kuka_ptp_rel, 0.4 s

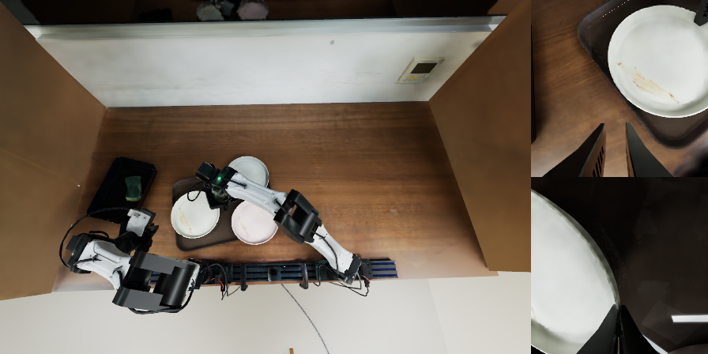R joints 57 139 118 -57 -15 38, 249 211 46, -11 31 -94, 34 -88 -33, 3. L joints 73 78 52 -67 35 99, 152 410 129, 53 -23 -82, -41 -91 -1, 17. Camera 21 32 913, 36 -1 -93, -3 -100 0

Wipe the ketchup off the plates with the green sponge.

R: GRIP(0.0)
L: PTP_REL {A1 -4.67, A2 4.97, A3 3.70, A4 9.01, A5 -0.25, A6 -14.33}
L: GRIP(70.2)
